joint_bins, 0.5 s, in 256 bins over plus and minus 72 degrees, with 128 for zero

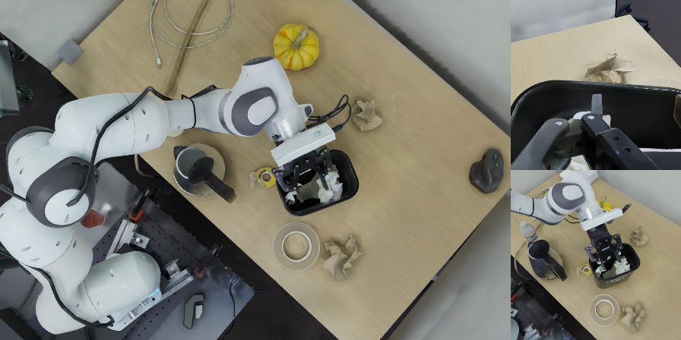R joints 65 38 -74 -122 -23 115 -64, 475 -218 189, -35 -80 -50, -91 40 -1, 62. Camera 333 -157 1354, 8 7 -99, 65 -76 0

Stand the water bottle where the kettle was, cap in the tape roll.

134 118 126 153 148 92 131 177
